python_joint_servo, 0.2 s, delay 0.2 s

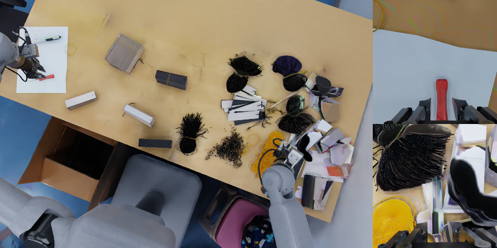R joints 14 8 -58 111 122 -33 59, 499 -457 37, 48 -28 -83, -26 -95 17, 24. L joints 110 22 -54 -70 -33 21 69, 428 601 41, 0 0 -100, -83 -56 0, 26. Camera 337 -68 1137, 10 3 -99, 36 -93 0
right.servo_j([0.240, 0.148, -1.015, 1.929, 2.135, -0.581, 1.022])
right.gripper.move(0.024)
left.servo_j([1.923, 0.386, -0.945, -1.213, -0.575, 0.363, 1.201])
left.gripper.move(0.026)

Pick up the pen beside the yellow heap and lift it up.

right.servo_j([0.210, 0.185, -1.036, 1.867, 2.097, -0.549, 0.984])
right.gripper.move(0.025)
left.servo_j([1.827, 0.385, -0.926, -1.217, -0.534, 0.377, 1.281])
